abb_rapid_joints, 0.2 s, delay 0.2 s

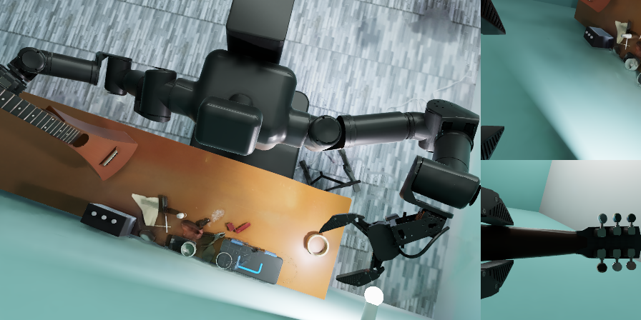R joints 19 -37 -92 -86 -94 56 87, 136 -591 686, 32 56 77, 88 -47 -3, 47. L joints 91 69 145 -124 -79 -57 46, 318 286 639, 50 -78 -38, 84 54 -1, 108. Camera 283 76 1494, -17 -4 -99, -25 97 0
T_ROB_R: MoveAbsJ [19.2,-37.2,-91.9,-86.2,-93.8,55.8,87.4], vmax, fine, tool0;
T_ROB_R: g_MoveTo 47.2;
T_ROB_L: MoveAbsJ [91.4,68.8,144.7,-123.9,-78.7,-57.1,46.3], vmax, fine, tool0;
T_ROB_L: g_MoveTo 107.8;

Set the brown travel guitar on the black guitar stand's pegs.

T_ROB_R: MoveAbsJ [17.9,-40.8,-94.4,-87.1,-105.5,60.8,77.4], vmax, fine, tool0;
T_ROB_R: g_MoveTo 31.9;
T_ROB_L: MoveAbsJ [90.4,72.7,140.6,-124.6,-75.5,-50.7,45.7], vmax, fine, tool0;
